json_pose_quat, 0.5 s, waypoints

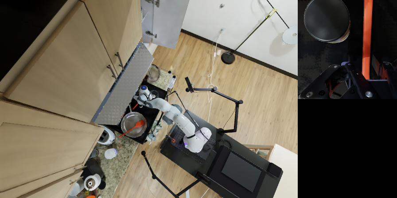R 731 -99 69, 2 24 -97, 99 -12 -1, 40. Camera 377 250 1961, 14 -22 -97, -83 -55 0
{"arm": {"position": [0.731, -0.099, 0.069], "rotation": [0.085, -0.742, -0.659, -0.086], "gripper": 0.040}}

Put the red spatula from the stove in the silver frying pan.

{"arm": {"position": [0.732, -0.100, 0.071], "rotation": [0.085, -0.741, -0.661, -0.089], "gripper": 0.038}}
